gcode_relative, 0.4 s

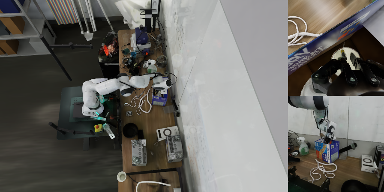R 665 249 122, -24 33 -91, 69 72 8, 22. Camera 450 -806 2053, 2 45 -89, 100 -7 -1

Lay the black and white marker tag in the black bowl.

G91 G1 X0.2 Y-0.2 Z-0.4 A0.0 B0.0 C0.0 S22.4
